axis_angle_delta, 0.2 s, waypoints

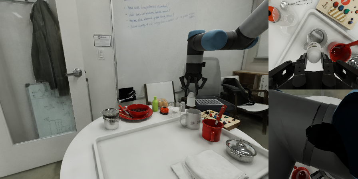R 662 -148 216, 0 0 -100, -88 -48 0, 31. Camera 223 434 414, 85 -46 -25, -48 -88 -3

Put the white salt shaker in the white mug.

position: 0.2 -3.1 -0.8; rotation: 0.00 0.00 -1.00 3.1; gripper: 0.0
